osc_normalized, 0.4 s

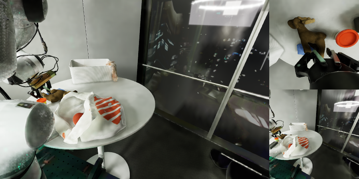R 404 475 33, 31 3 -95, -95 -1 -31, 50. Camera -60 -342 488, 84 32 -44, 38 -92 6

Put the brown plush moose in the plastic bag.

[0.002, 0.006, -0.004, 0.003, 0.002, 0.000, 0.78]
